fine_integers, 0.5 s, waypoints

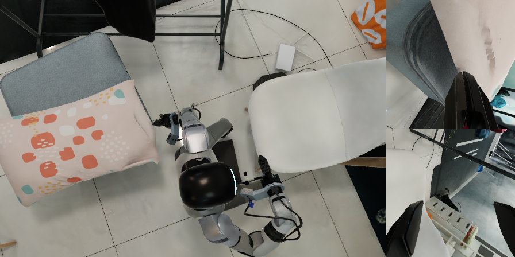R 213 18 780, 0 84 -54, -25 53 81, 78. L -153 296 460, -89 8 -45, -44 10 89, 0. Camera -34 14 1878, 3 16 -99, 98 -21 0
21252,1793,77951,-3382,26416,14349,7800,-15312,29580,46039,14246,-16590,-9738,0

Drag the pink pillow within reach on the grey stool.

21275,1783,77935,-3370,26414,14324,7800,-14173,30738,46661,14132,-16935,-10153,1758
